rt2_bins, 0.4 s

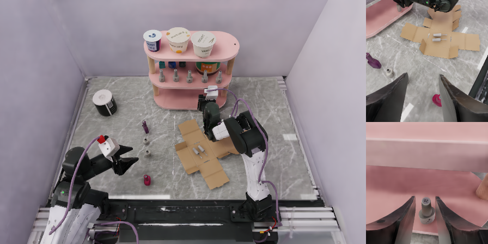R 529 -117 98, 100 10 -1, 10 -100 -1, 31. L 156 166 226, 58 -80 -16, -81 -59 1, 47. Camera -187 -25 966, 54 1 -84, 1 -100 0

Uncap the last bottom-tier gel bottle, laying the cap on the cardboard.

0 128 128 128 128 128 128 164 128 128 128 128 128 128 118
